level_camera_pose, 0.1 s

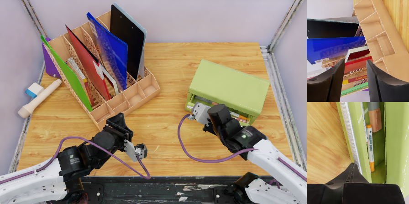R 251 832 406, -2 70 71, 48 -62 62, 0. L -116 779 388, 50 35 79, -10 93 -35, 35. Camera 972, -1 86 51, 100 1 0
R563708352498570571548438562000 L471695347550535579490593465035

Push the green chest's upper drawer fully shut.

R564708360492570571542438566000 L471695347550535579490593465034
